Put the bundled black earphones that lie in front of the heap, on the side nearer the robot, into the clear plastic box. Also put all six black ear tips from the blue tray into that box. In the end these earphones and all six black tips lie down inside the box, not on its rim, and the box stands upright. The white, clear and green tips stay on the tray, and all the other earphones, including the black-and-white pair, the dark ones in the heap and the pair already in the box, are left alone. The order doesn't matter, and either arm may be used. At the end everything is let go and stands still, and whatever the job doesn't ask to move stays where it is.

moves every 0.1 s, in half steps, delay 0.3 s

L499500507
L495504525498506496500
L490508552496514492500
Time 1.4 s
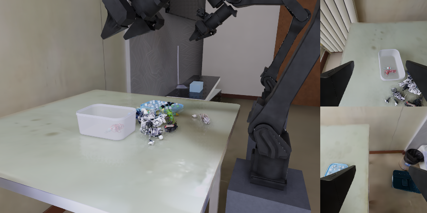C516 R542496537431565532544503590087 L474495395428561532541501591085

L487514578495520488500
L490522604492524485500
L496532622489528482500
L504542640487532481500
L517556653486534480500
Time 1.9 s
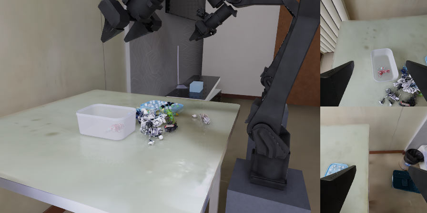C516 R542496537431565532544503590086 L472498407436567537550500587085

L535570663484536481500
L552582665481536482500
L569590660480536483500
L583594649482534484500
L593596631482534487500
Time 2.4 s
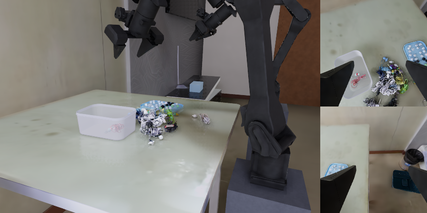C516 R542496537431565532544503590086 L475509440457579543571500571085

L596594613482530490500
L594586590484526491500
L582572570485522493500
L562556547490516494500
L539534525494510498500
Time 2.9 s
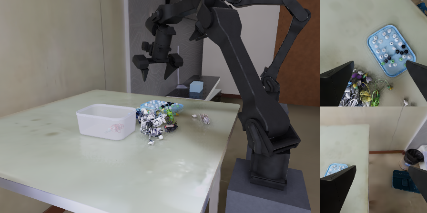C516 R542496537431565532544503590086 L496534475481590538588499547085

L513512509
hold
hold
hold
hold
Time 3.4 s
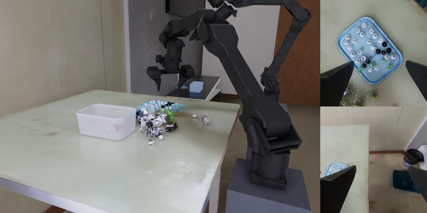C516 R542496537431565532544503590086 L510546486489594533593498536085

hold
L495508493497510500460
L491518489494522500460
L490520487493526499460
L489516488494524500470
L493514489494522500492
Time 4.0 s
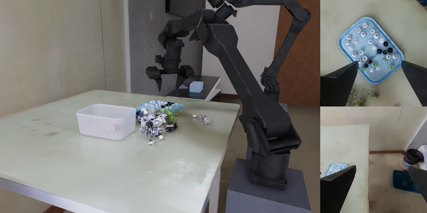C516 R542496537431565532544503590086 L509546485489594533594499535071

L495514490496520499500
L495514490497518500500
L494512492497516500500
L494510492497516500500
L495508493498514499500
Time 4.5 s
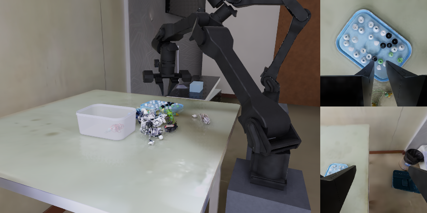C516 R542496537431565532544503590086 L507550483496595530599500515018

L498510493498512499500
L498510493498512499500
L498508496498512499500
L497506497500508500500
L498506496500508500500
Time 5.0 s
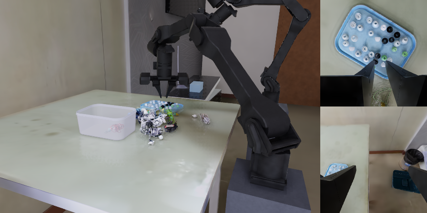C516 R542496537431565532544503590086 L505553480500596529600500501018

L497506495500510500500
L495506493498512499500
L497506495498510499500
L497506495500510500500
L497506495500510500500
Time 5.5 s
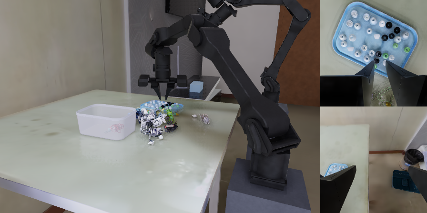C516 R542496537431565532544503590086 L504554479503596528600499493018

L498506496500512500500
L498504496500508500500
L500504497
hold
hold
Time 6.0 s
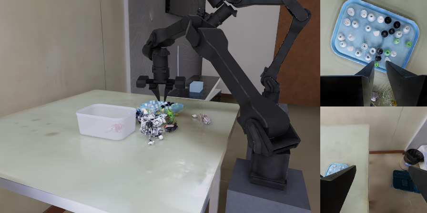C516 R542496537431565532544503590086 L503556478505596528599499484018

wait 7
L499510507
L500520513
L500522513
L499520507
L497518503
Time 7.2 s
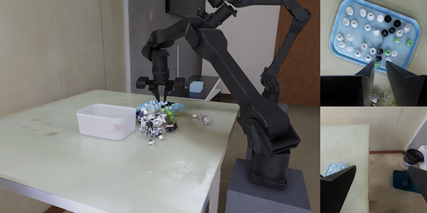C516 R542496537431565532544503590086 L503557478506596528599499483018

L500514500
L501512498
L500506500
hold
L500500500500500503491
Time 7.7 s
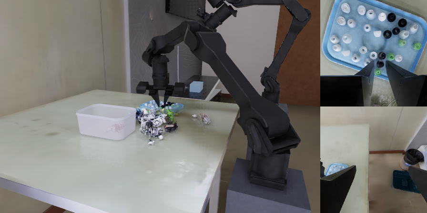C516 R542496537431565532544503590086 L503562480506596527599499483018

L500502500500500503491
hold
hold
hold
hold
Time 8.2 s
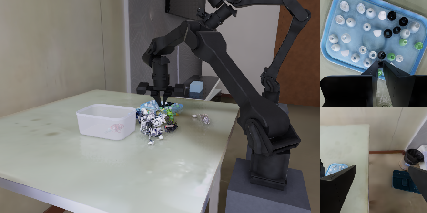C516 R542496537431565532544503590086 L503562480505596528599500483007

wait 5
L500488500
L500476500
L501468496
L501470490
L499472489
L498472487
L499472486
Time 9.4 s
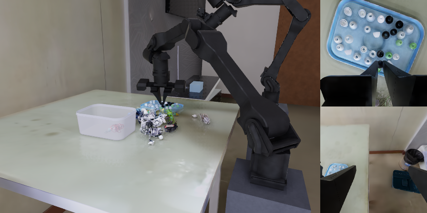C516 R542496537431565532544503590086 L503559480505596528599500483008

L499480492
L500492497
hold
hold
hold
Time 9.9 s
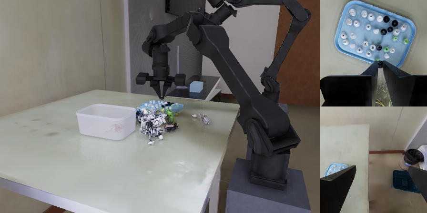C516 R542496537431565532544503590086 L503552477505596528599500484008

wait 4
L491500495498496499500
L467496480497480497500
L433488459497460497500
L402482436495440496500
L385476416495426496500
L378474399497418495500
L378474384497412495500
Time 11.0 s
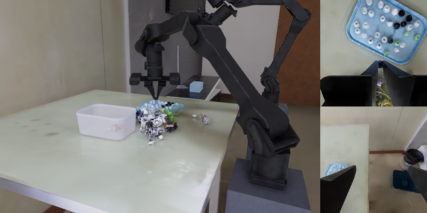C516 R542496537431565532544503590086 L494551471502596526600498501008

L385472373497410495500
L397472374497414497500
L413474379498422499500
L435480395498432499500
L453484416500448500500
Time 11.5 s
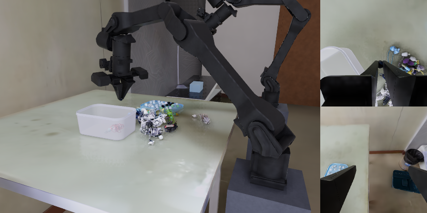C516 R542496537431565532544503590086 L467545446490598519578496563008

L476490451500470500500
L490494481500488500500
L498498499
hold
hold
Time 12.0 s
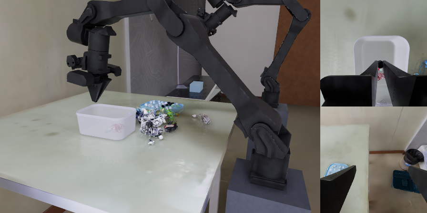C516 R542496537431565532544503590086 L452541423482598510536497593008

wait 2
L497540500497500495500
L494614500489500482500
L498638499487500478500
L503582497492500488500
L498516499
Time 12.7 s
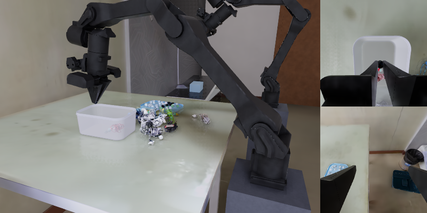C516 R542496537431565532544503590086 L452542423483598510535497593008

L499494502
L499496502
hold
hold
hold
